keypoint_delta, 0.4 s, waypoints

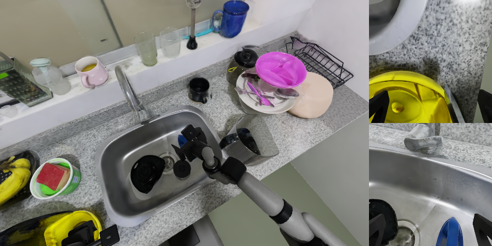R -20 579 230, -66 45 60, 67 1 74, 89. L -280 582 -125, 3 100 -3, 46 -4 -89, 89. Camera 833, -1 89 46, 100 1 0

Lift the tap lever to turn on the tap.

R445549584511493541536491515
